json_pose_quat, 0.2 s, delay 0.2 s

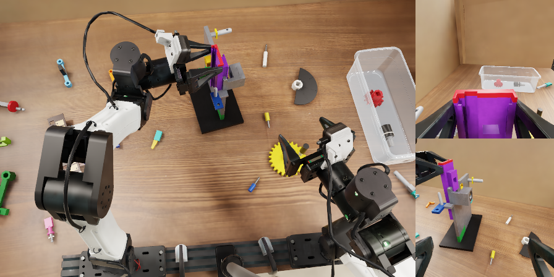R 218 -167 240, 93 34 -14, 35 -94 0, 95. L 390 6 266, 18 -98 4, -98 -18 -1, 53. Camera -41 47 891, 37 -2 -93, -8 -100 -1
{"right": {"position": [0.218, -0.167, 0.240], "rotation": [0.117, -0.745, -0.132, -0.643], "gripper": 0.095}, "left": {"position": [0.390, 0.006, 0.266], "rotation": [0.459, 0.530, -0.447, 0.556], "gripper": 0.053}}

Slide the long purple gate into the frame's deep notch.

{"right": {"rotation": [0.116, -0.744, -0.132, -0.644]}, "left": {"position": [0.391, 0.007, 0.258], "rotation": [0.460, 0.536, -0.444, 0.551], "gripper": 0.050}}
